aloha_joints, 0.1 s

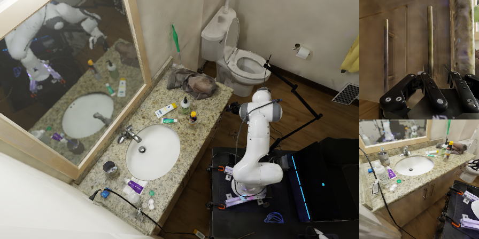R joints -87 58 -22 -98 87 89 -58, 592 73 -71, 9 94 -33, 18 31 94, 33. Camera -328 379 1484, 46 3 -89, 6 -100 -1
[-1.520, 1.011, -0.385, -1.710, 1.515, 1.549, -1.019, 0.38]

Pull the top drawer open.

[-1.492, 1.019, -0.375, -1.710, 1.536, 1.596, -1.021, 0.38]
